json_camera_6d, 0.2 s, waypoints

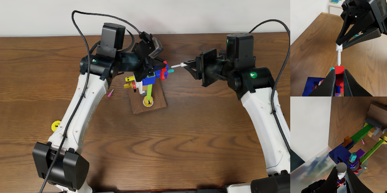R 138 -104 726, -63 -23 74, 16 89 42, 11. L 53 -102 700, 89 -2 46, 25 86 -45, 10. Camera 932, 0 -38 -93
{"right": {"position": [0.138, -0.104, 0.726], "rotation": [0.761, -0.384, 0.523, 0.164, 0.894, 0.417], "gripper": 0.011}, "left": {"position": [0.053, -0.102, 0.700], "rotation": [0.379, -0.517, -0.767, 0.254, 0.855, -0.451], "gripper": 0.010}}

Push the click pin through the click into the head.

{"right": {"position": [0.138, -0.104, 0.726], "rotation": [0.760, -0.385, 0.524, 0.165, 0.894, 0.417], "gripper": 0.000}, "left": {"position": [0.051, -0.117, 0.676], "rotation": [0.316, -0.623, -0.716, 0.253, 0.782, -0.569], "gripper": 0.000}}
